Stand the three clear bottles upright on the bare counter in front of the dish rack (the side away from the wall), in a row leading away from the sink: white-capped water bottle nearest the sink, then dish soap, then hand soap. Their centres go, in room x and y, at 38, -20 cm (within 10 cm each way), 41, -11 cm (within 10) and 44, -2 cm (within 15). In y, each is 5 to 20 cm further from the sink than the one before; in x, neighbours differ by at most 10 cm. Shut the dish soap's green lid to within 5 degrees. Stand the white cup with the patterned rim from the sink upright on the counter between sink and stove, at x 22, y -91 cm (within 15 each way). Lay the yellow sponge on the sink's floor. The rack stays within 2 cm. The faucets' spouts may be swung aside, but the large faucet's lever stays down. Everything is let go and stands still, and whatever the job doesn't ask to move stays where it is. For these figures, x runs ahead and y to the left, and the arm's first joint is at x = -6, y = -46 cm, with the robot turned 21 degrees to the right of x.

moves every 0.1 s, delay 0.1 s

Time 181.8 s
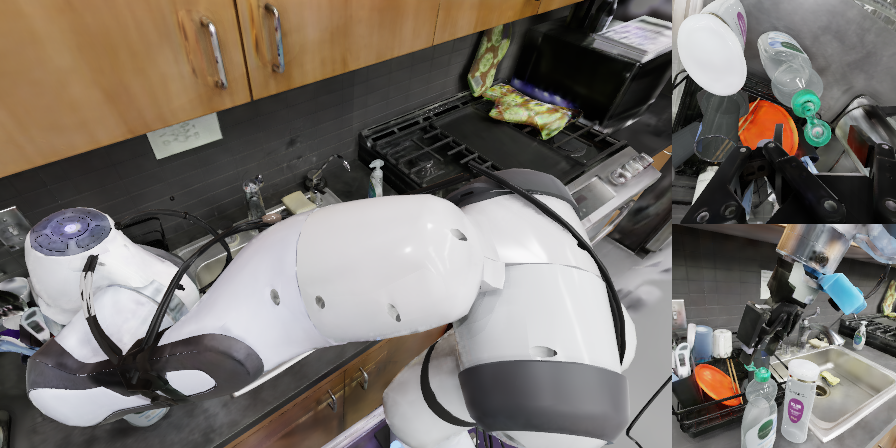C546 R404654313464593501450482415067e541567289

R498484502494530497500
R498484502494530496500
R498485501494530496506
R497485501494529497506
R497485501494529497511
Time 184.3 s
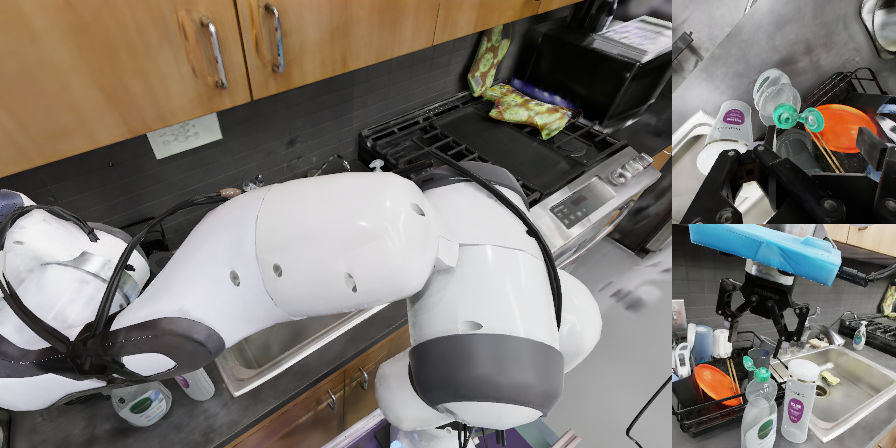C546 R402650313479598503403479516080e533568293

R501501502
R501501502
hold
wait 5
R503509498500493500500
R505517496500486500500
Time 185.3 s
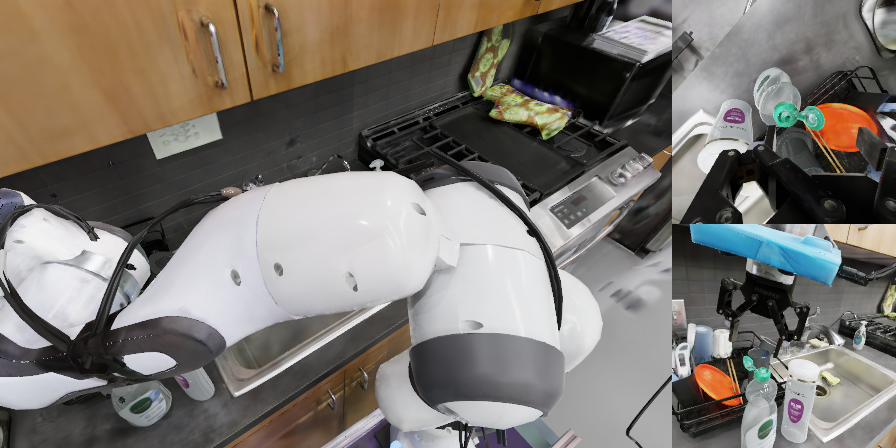C546 R403650313480598503403479515080e533568294

R504528496500486500500
R500535496499489502500
R496529496498493503500
R494521497498495503500
R491512497498496503500
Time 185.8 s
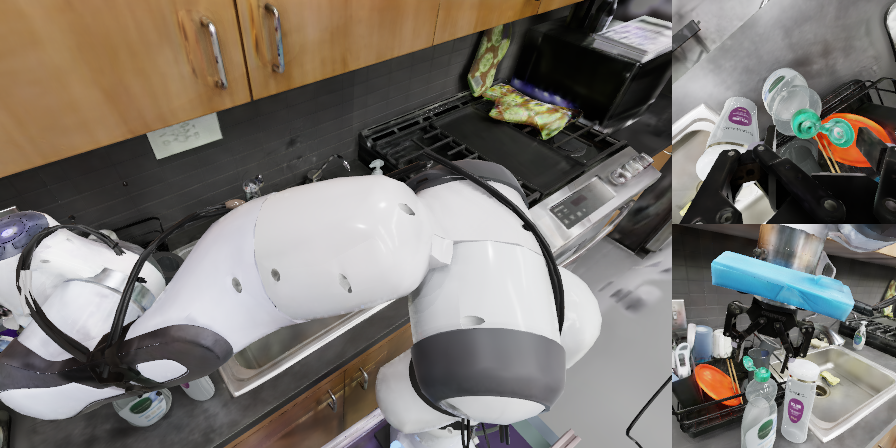C546 R406659313482598502402482505080e533568294

R491505497499497505486
R491501497499497507486
R495499496499498511479
R499497497500499513489
R503495499501501517484
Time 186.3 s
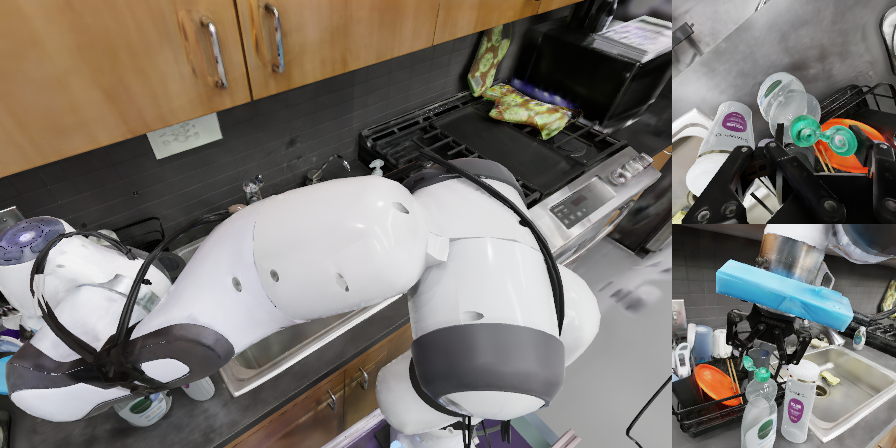C546 R405661312477597500403477504061e534568294

R506494501503502520493
R509494502504502523488
R512497503505503524495
R514498505505503524490
R515498505505504524495
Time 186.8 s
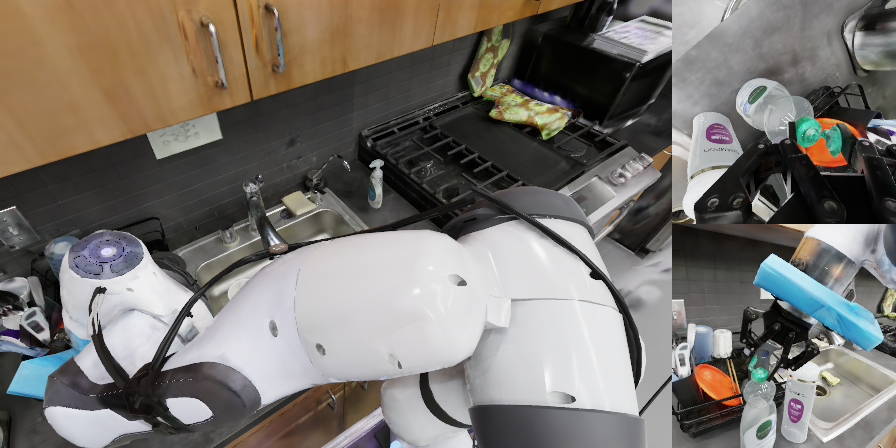C546 R405659310454589500412454506044e543569284

R514500506505503522489
R513502505504503520494
R511506505503502514494
R509510504502502509500
R504514504502501504500
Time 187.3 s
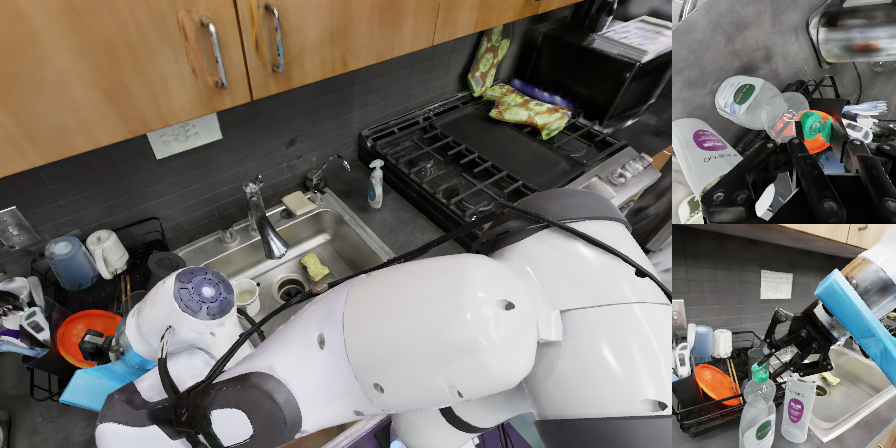C546 R409657311433574505427432507032e552568284

R501516504
R500515504
R500513504
R500510504
R500508503
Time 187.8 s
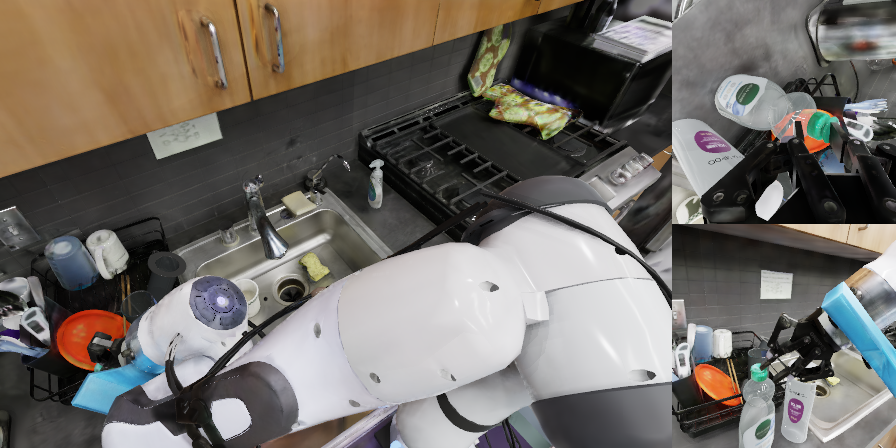C546 R410659311431572506428431507032e551568287

R500507502
R501507500
R501507500
R501507500
R501506500
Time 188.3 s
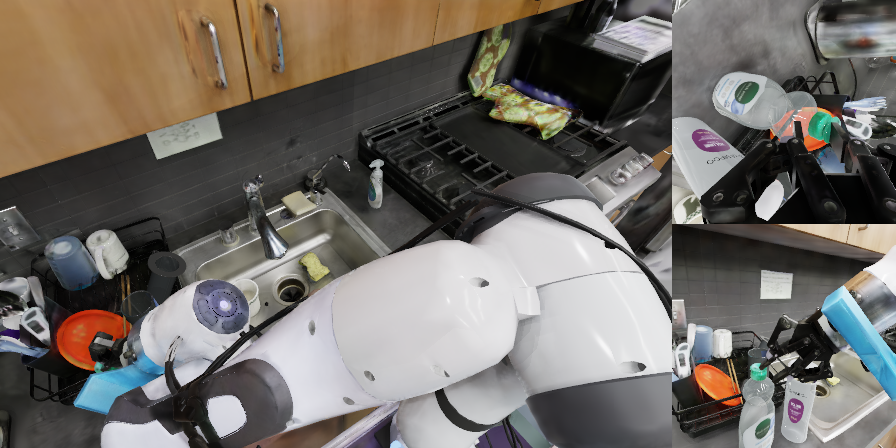C546 R410660312430571507429430506033e550567288

R501506500
R501506500
R501506500
R501506500
R501506500
R501506500
R506486499499500499508
R510466499499500499508
R523456510501498497513
R535447523504498497506
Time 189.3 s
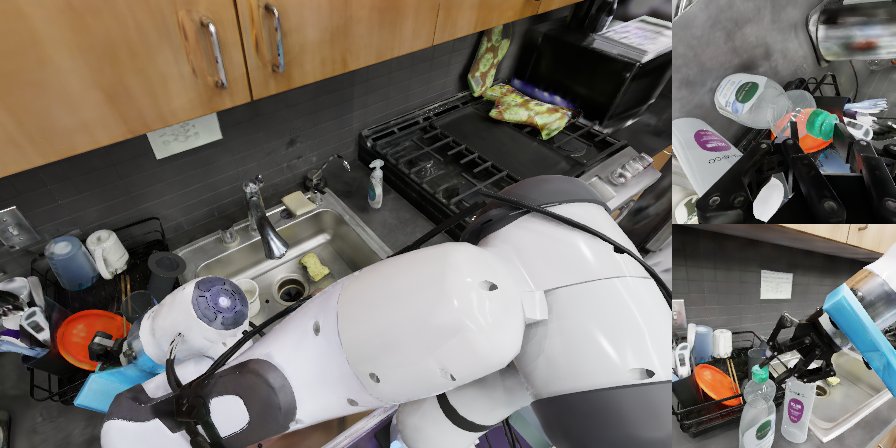C546 R410658311431572505428431506041e552568286

R543456532506498497506
R548471537508498496500
R548484537509497495500
R546490536509496495500
R544491536508496495500
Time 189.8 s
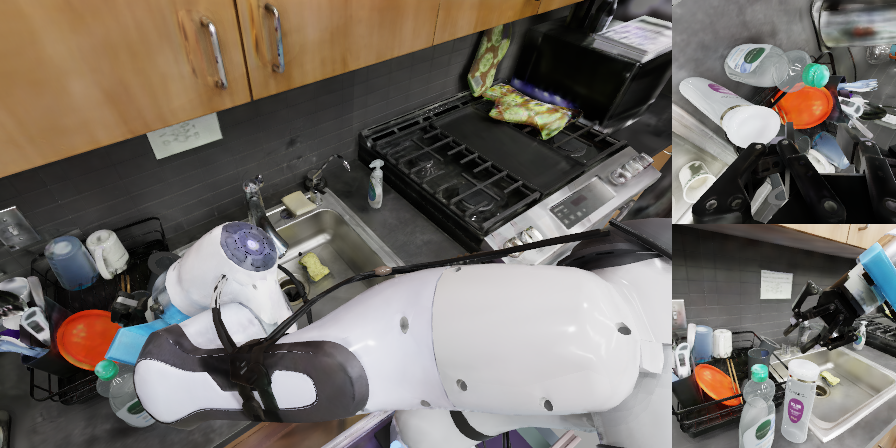C546 R422648323433574506426433499047e567572278

R543491535508496495500
R542490535508496495500
R543490536509496494500
R543489536509496494500
R543489536509496495500
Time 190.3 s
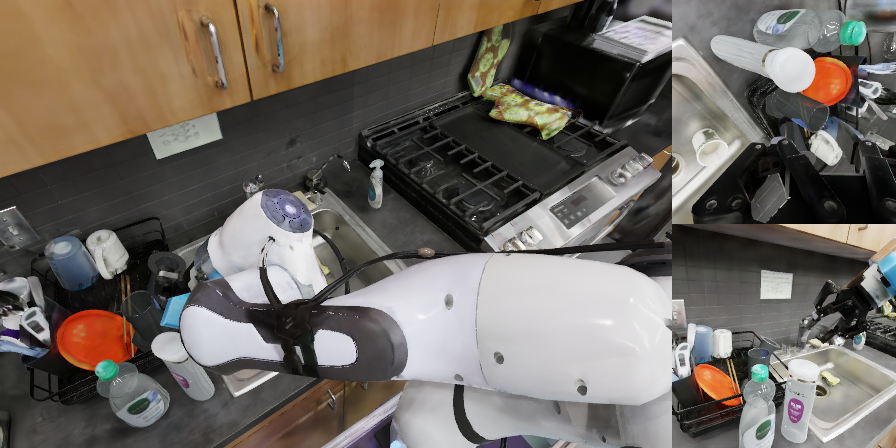C546 R435647336436577508423437489047e574575275

R544489536509496495500
R544490536509496495500
R544490536509496494506
R544491536509496494506
R544491536508496494505
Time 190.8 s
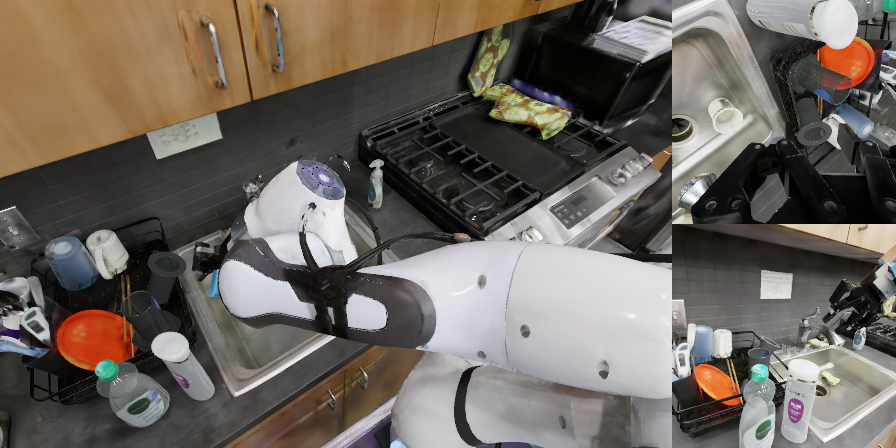C546 R447647350440579511421442479051e578578273

R544491536508496494506
R544491536508496494506e500511480
R543492536508496494505e498509481
R543492536508496494500
R543492536508496494500
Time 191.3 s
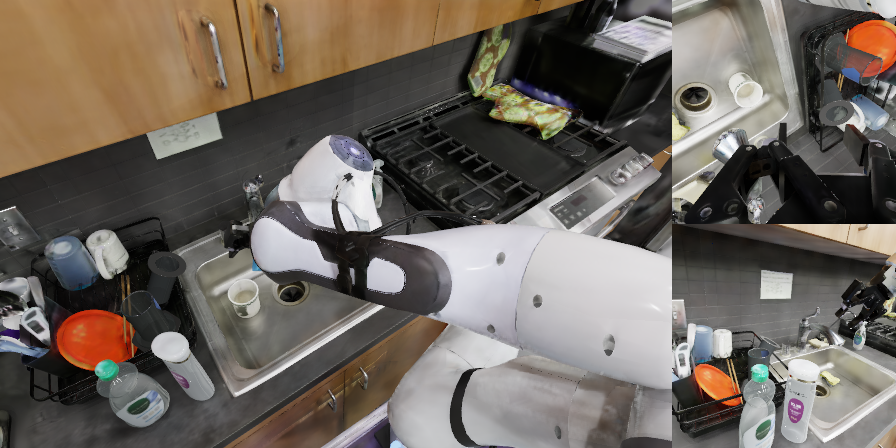C546 R460646364443581514420448470060e578579271

R542492536508496494500
R541492536508496494500
R541492537507496494500
R540493537507496493500
R539493539506496493500
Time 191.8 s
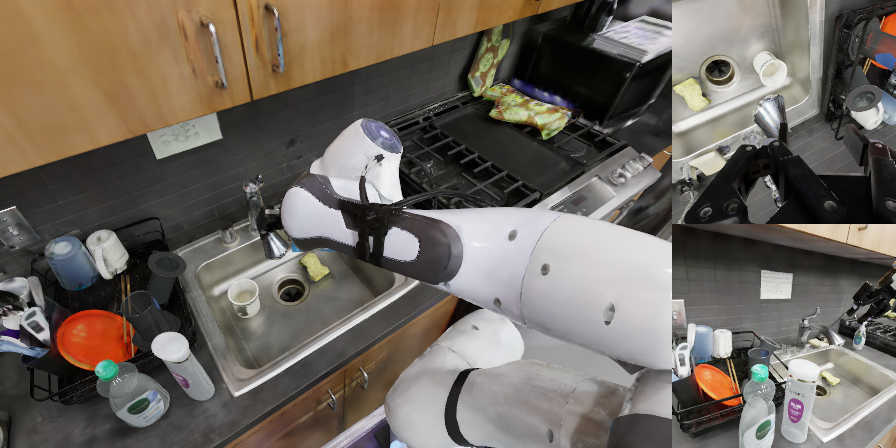C546 R473647377445582518420455461060e577578271

R538493541506496493500
R538493541506496493500
R538494542506496493500
R538495542505496493500
R538495542505496493500
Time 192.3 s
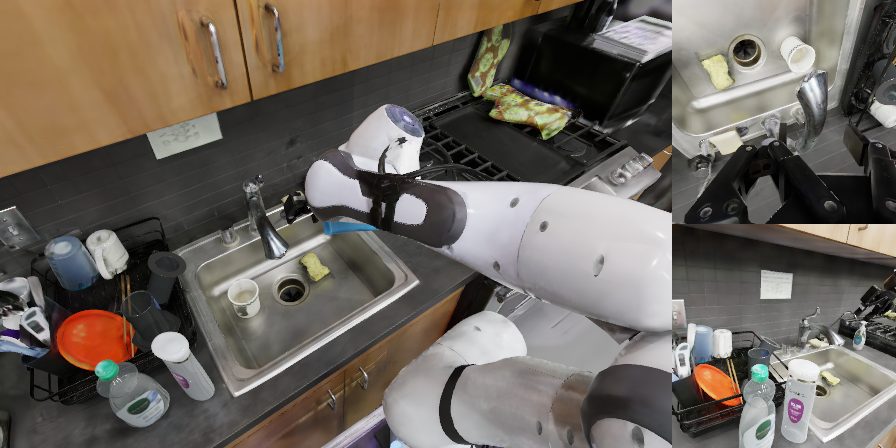C546 R485649390448583521420462453060e575576275

R538495543505496493500
R538496544505496493500
R538496544506496493500
R538497544506496493500
R538497545506496493500
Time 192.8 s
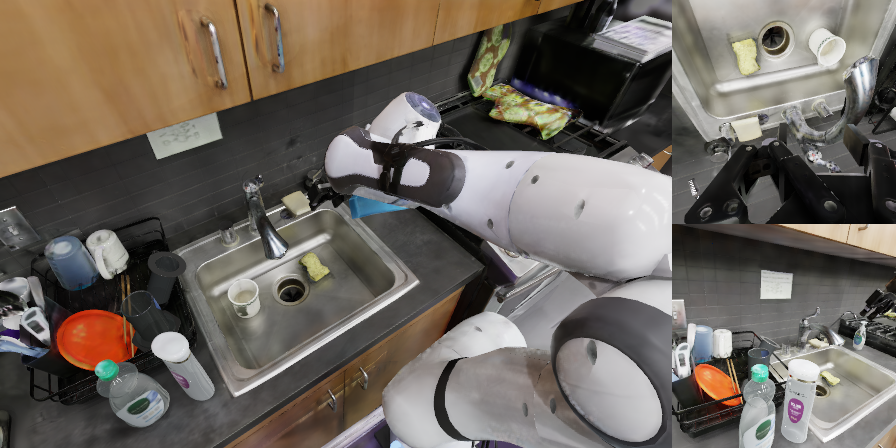C546 R496651404451584522421469447060e572572282

R538497546506497493500
R537497547506497493500
R537498548506497493500
R536498548506497493500
R535499548506496494500
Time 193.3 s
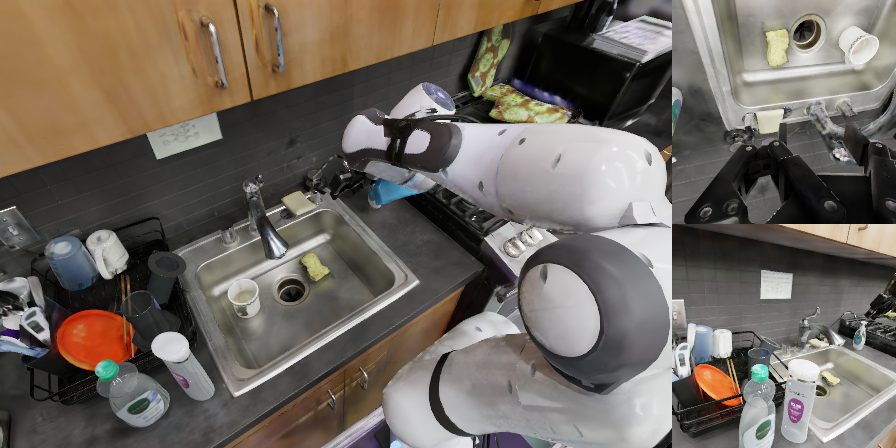C546 R507655418455586524423476441060e568569292

R534499549506496494500
R531499548506496494500
R529499549506497495500
R528500549506497496500
R528500549506497496500
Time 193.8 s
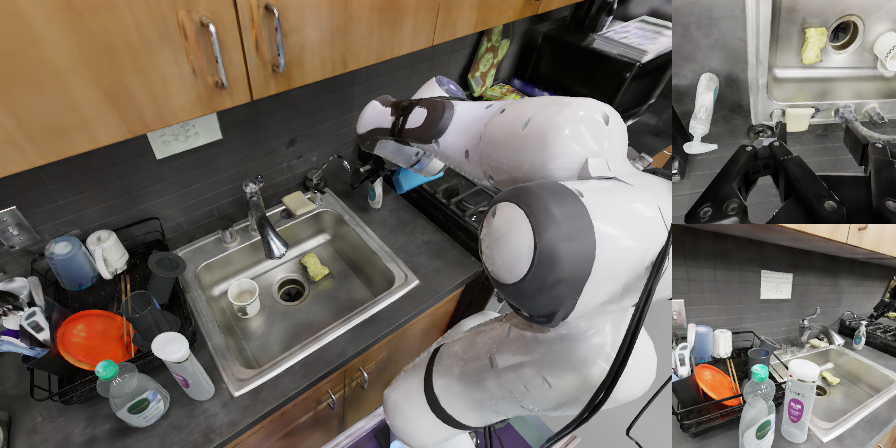C546 R519659432459588525425484435060e563567304

R529500550506496496500
R529500551506496495500
R528500550506496495500
R528501549505496495500
R526500547504496496500
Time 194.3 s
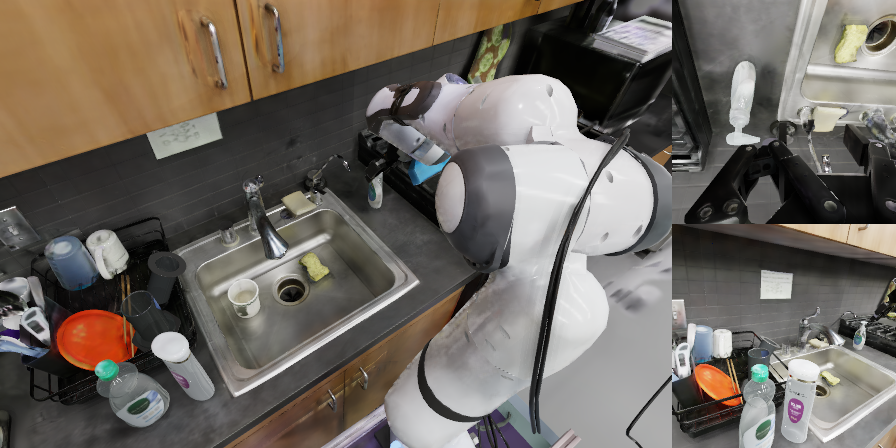C546 R530664447462588529428491431060e555567317

R524499542503496497500
R520497536502497497500
R517495530502497498500
R514493525501497499500
R513492521
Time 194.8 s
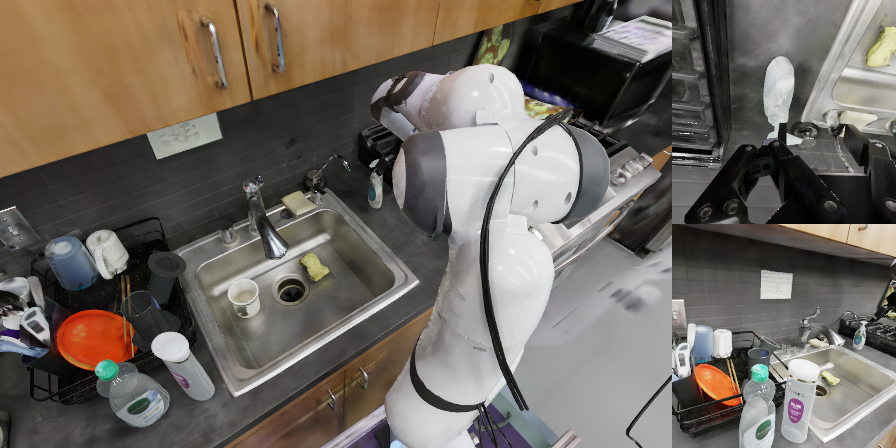C546 R537668459465588531431498428060e547569329

R513490518501498500500
R512489515
R510489513
R509489512
R510489512501499501500
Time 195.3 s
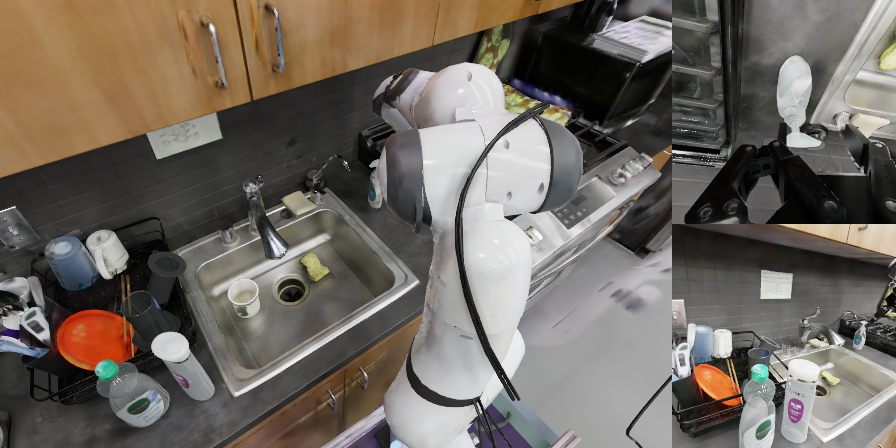C546 R539670464466589531432500427060e543571334

R509489511
R507488508
R505487506
R504486504
R503486504
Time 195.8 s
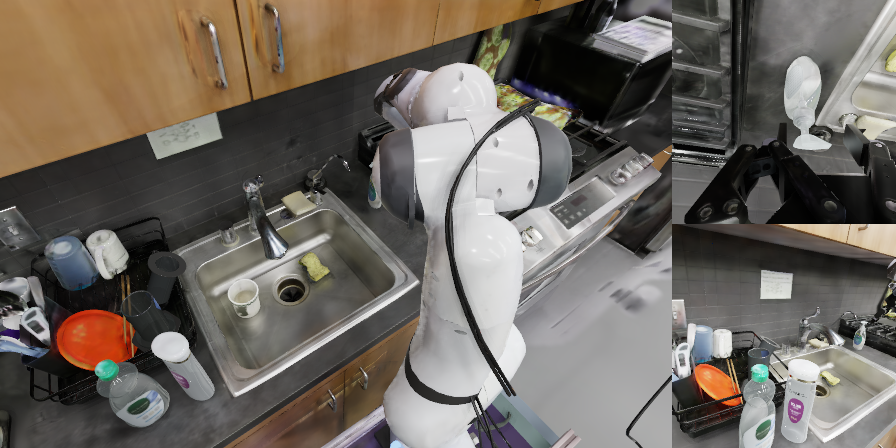C546 R541671467467589532432501426060e542572336

R503486503
R503487503
R502491501
R499495500
R498498498
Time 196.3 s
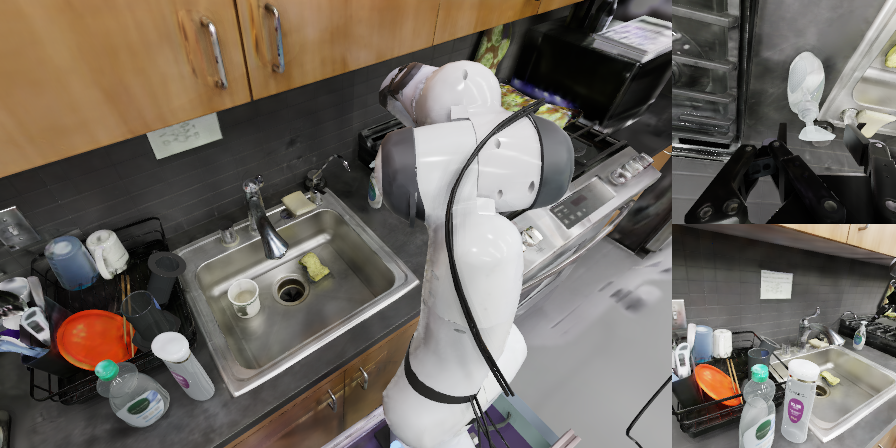C546 R542667468466588532433500426060e543572336

R497500498
R498500497
R500500498
R501500498
R501500498
R501500498
R500500497
R500501497
R500501497
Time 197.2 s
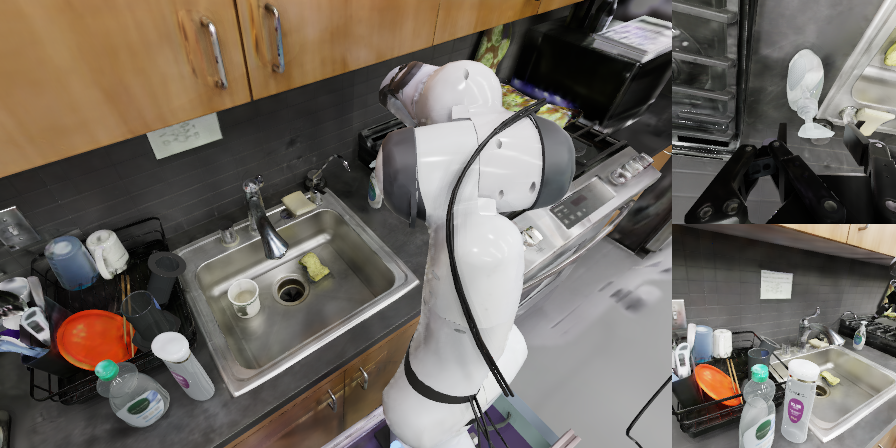C546 R542667468465588532433500426060e543572336

R500501498
hold
hold
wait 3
R494513506
R488525512
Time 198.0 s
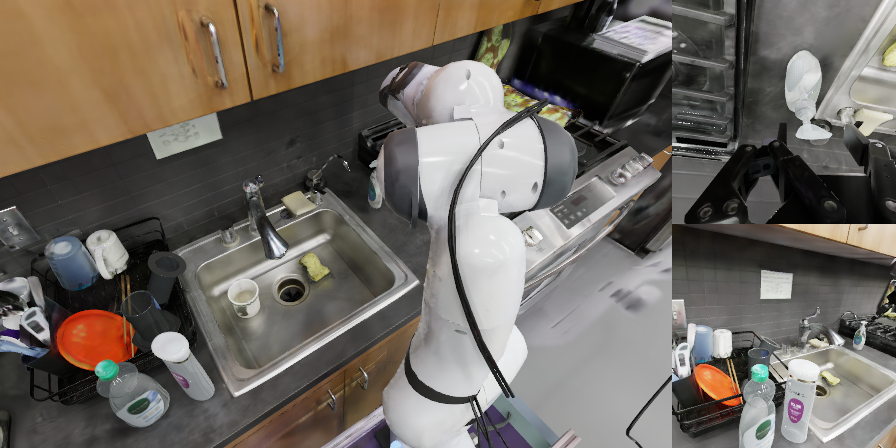C546 R542667467465588531433500426060e543572336

R485531516
R487537521
R489539524
R492536525
R494532526
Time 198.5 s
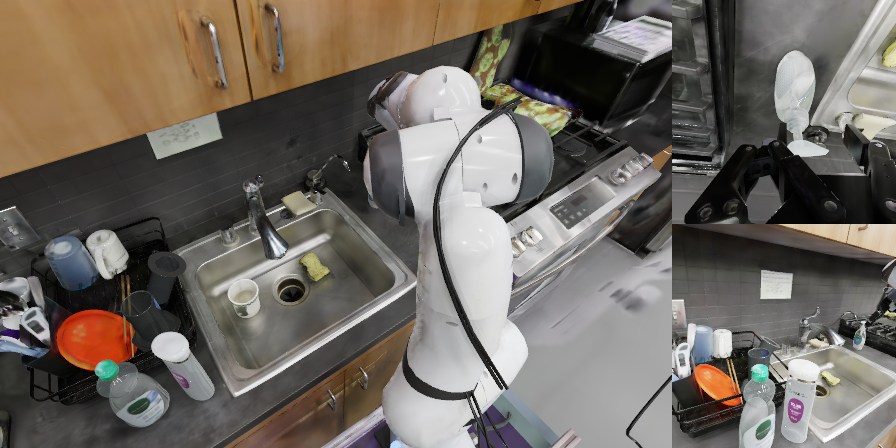C546 R535677468464589530433497426060e539575341

R497524524503500498500
R499517522503500499500
R501510520503499499500
R502506518503499499500
R503504516503499499460
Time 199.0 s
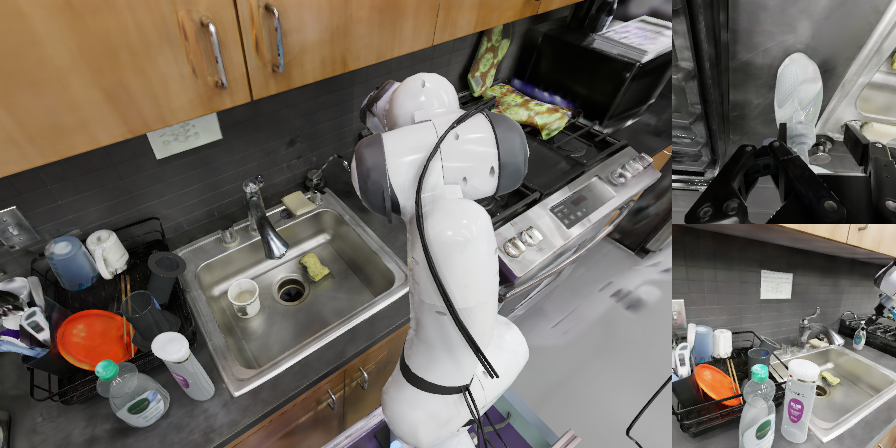C546 R533684471465589529433498426060e536578346

R502503515503500500460
R502504514503500500460
R502504513503500500460
R502505511502499499463
R502505508501500499470
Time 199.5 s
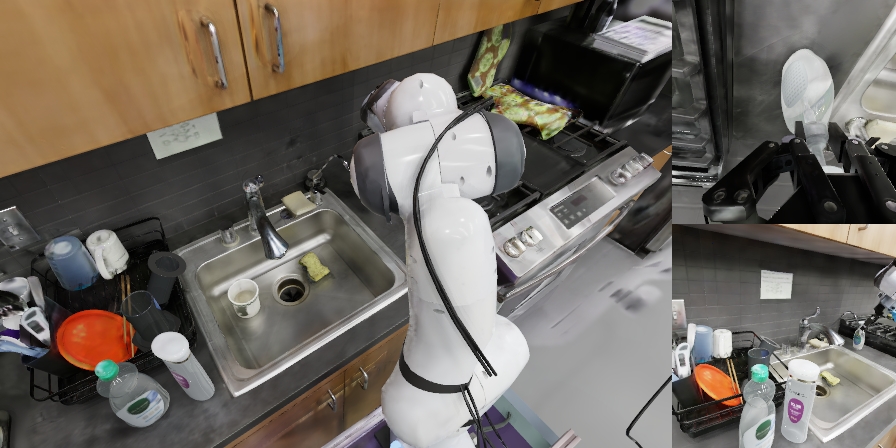C546 R533684473464588531433499426029e536579347

R502505505500500499471
R502505502500500499471
R502505500
R502505499
R502505498
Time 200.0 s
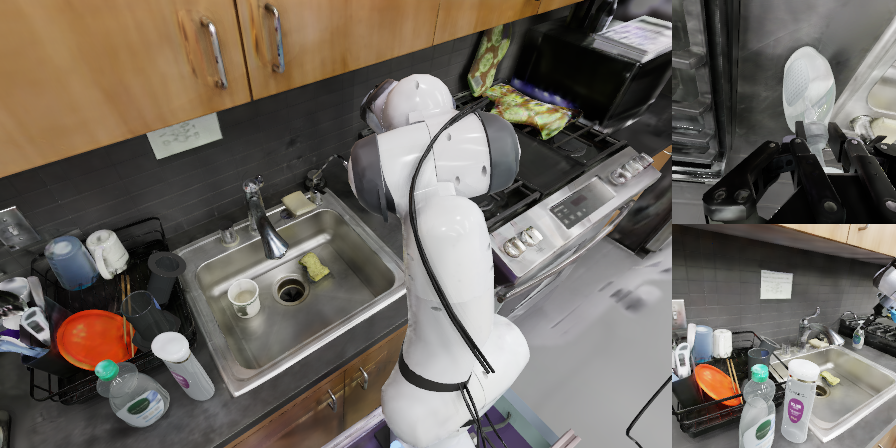C546 R533684475465588532433500426029e535580348

R502505498
R502494498
R502484498
R502477498
R501470497
R500472496
R499475494
R498479492498501502490
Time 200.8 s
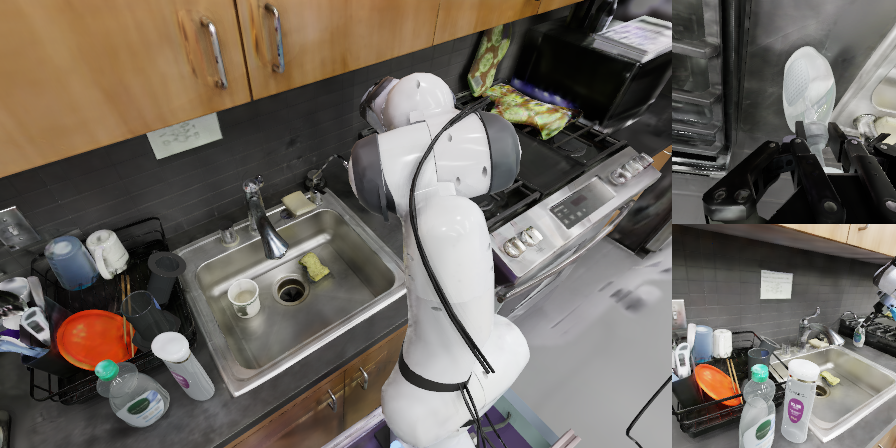C546 R534681477466588533434502425028e535579348

R497482490498501502490
R497482490498501502490
R497483490497501502490
R497484490498501503490
R497488492
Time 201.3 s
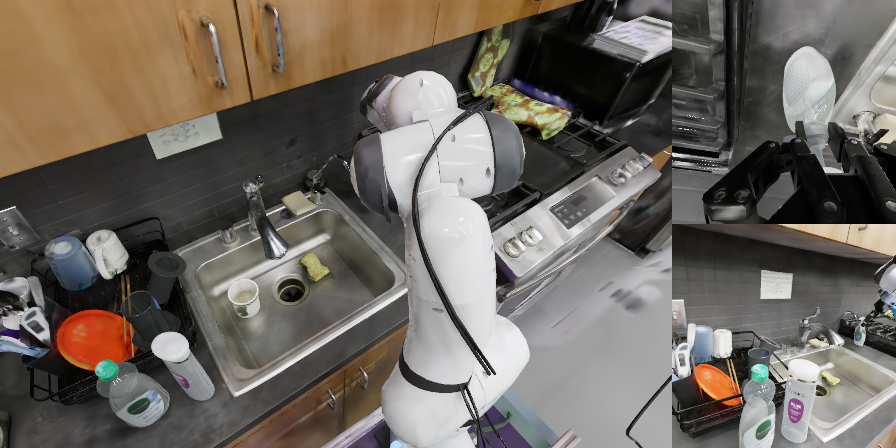C546 R534679477466589532433502426028e536579347

R497494493
R498501494
R498505496
R499505498
R500503500
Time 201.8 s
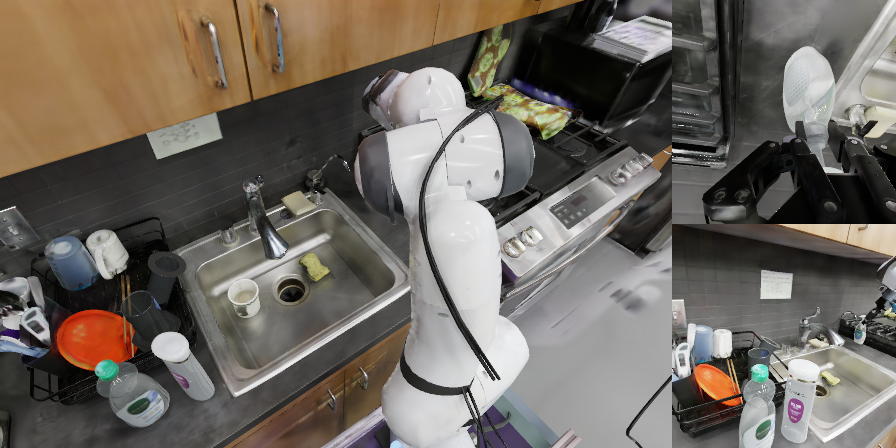C546 R533676475464588531433499426028e537577345

R502501502
R502500503
R502499503
R501500503
R501500503
R500500503
R500500503
R500500503
R500500503
R500500502
R500500502
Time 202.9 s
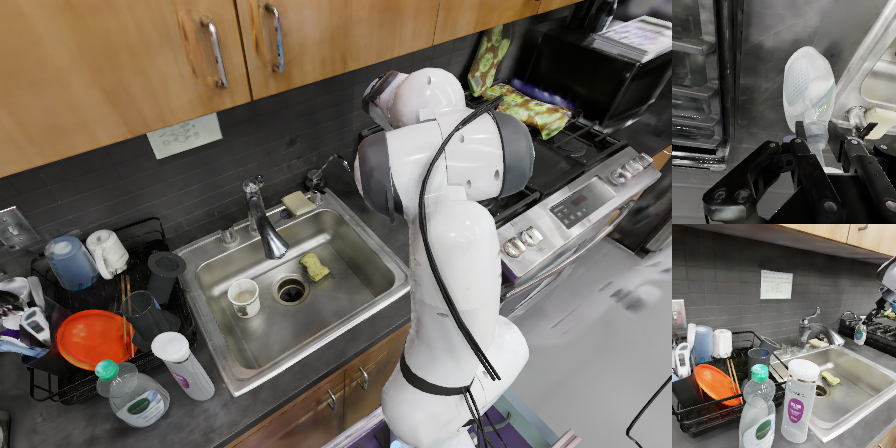C546 R534676474465588531433499426028e537577344

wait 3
R494498487500497500490
R489495473500493500490
R486493463500491500490
R484490453500490500490
R483487446500489501490
R483486443501489501490
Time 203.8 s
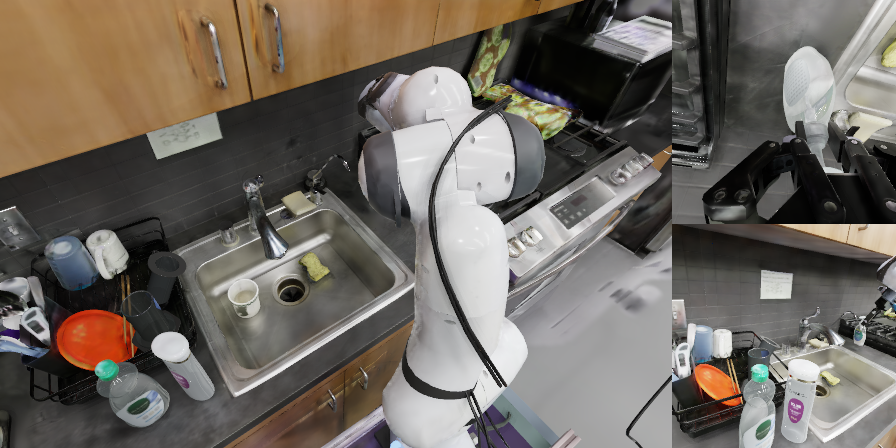C546 R530675468464589528438500422028e539574340

R483486440501488502490
R483487439501488502490
R483488440501488502490
R483488440501488502490
R482488441501488502490
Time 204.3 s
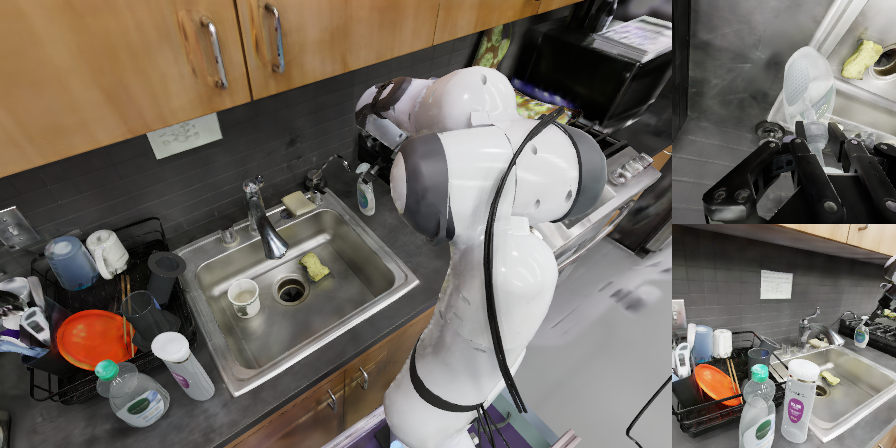C546 R524671451461589523449500414028e547569326

R482488442501488502490
R482488442501489501490
R482489442501489501490
R482489443500490501490
R482490443500491502490
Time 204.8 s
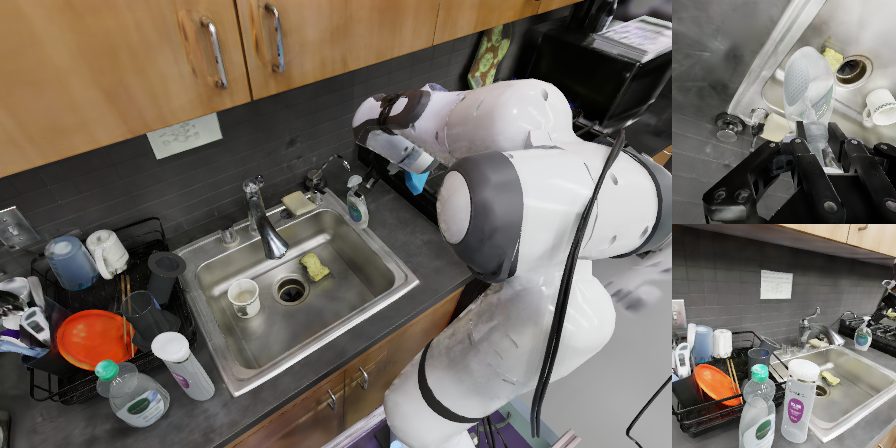C546 R517668434458589518463501407028e557566312

R483490443499492502490
R484491443499492501490
R485491442499492501490
R485492441498491501490
R486492442498491501490
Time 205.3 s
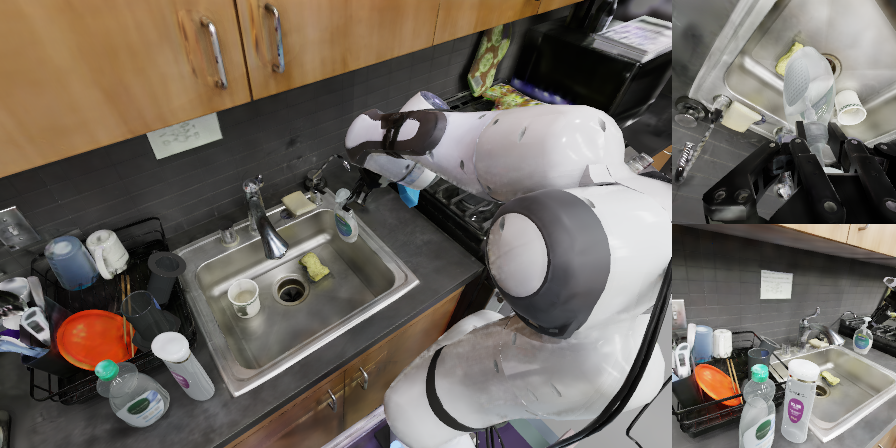C546 R509665417456589514475502403028e565567300

R486493442497492500490
R486493442497492500490
R486494443498492500490
R486495444498492500490
R486495444498492499490
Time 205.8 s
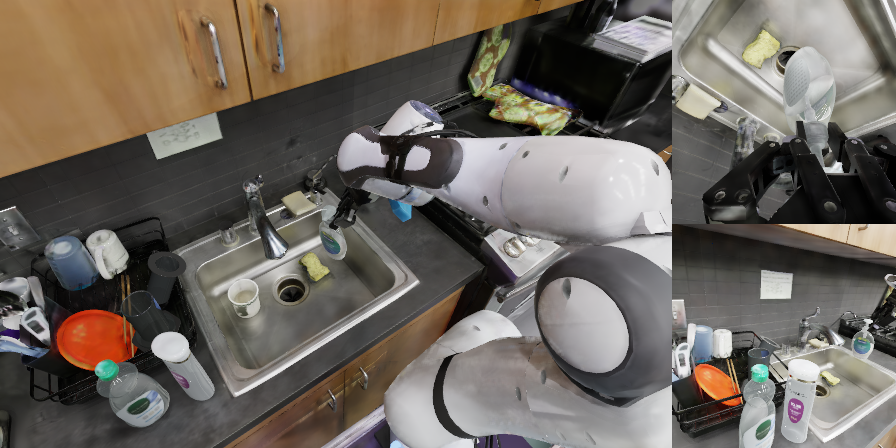C546 R501663400454588508487502401028e572570288

R485496445498493499490
R484496445498493499490
R483497445498493499490
R482497446498493499490
R480498446498493499490
